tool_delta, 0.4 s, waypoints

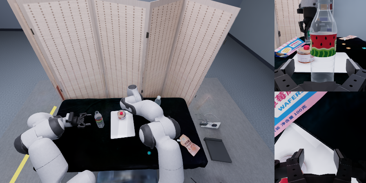R -7 1051 738, 2 100 -1, 69 -2 -73, 50. L -382 1034 623, 99 3 15, 15 0 -99, 85. Camera 1156, 3 72 69, 100 -4 0

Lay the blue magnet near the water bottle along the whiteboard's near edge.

R593610552501498564501 L500500500500500500501
